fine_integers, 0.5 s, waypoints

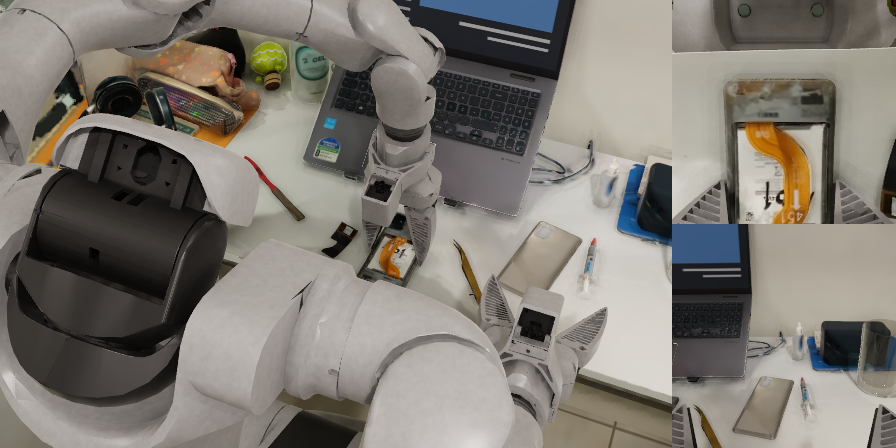R 360 -248 184, 94 3 -35, 2 -100 -1, 119. L 521 -13 15, 5 0 -100, 3 100 1, 68. Camera -361 -288 1009, 64 27 -72, 39 -92 0
35976,-24806,18409,-25677,-236,-17748,11869,52116,-1308,1548,462,30867,85,6831

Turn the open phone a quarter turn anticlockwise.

35976,-24806,18409,-25677,-236,-17748,11869,51917,-1384,3805,-212,30907,117,2724
